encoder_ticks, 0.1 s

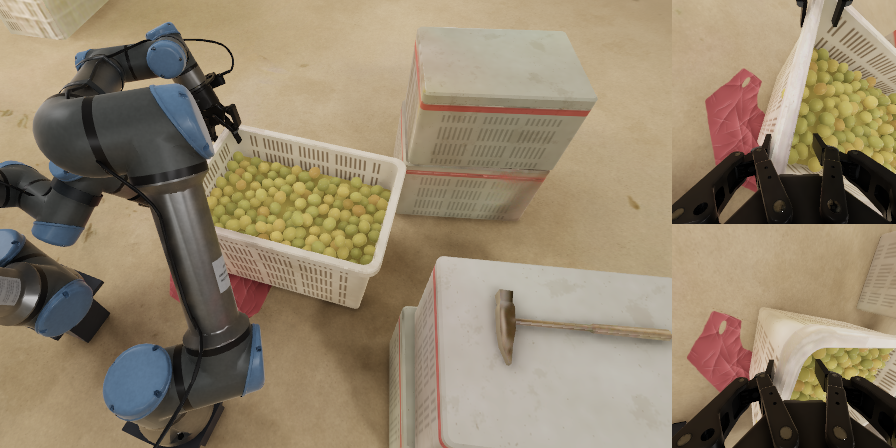R joints -53 -128 -69 -95 73 22, 567 132 275, -1 -47 -88, 51 -76 40, 56. L joints -101 -67 -155 -18 83 -40, 349 63 283, 51 -10 -85, 52 -76 40, 56. Camera 42 -585 1073, 48 32 -82, 56 -83 0
1443,589,1265,963,2879,2297,56,894,1291,286,1842,2996,1598,56

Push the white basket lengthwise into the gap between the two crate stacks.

1444,594,1261,964,2876,2300,56,902,1300,278,1848,2987,1602,56
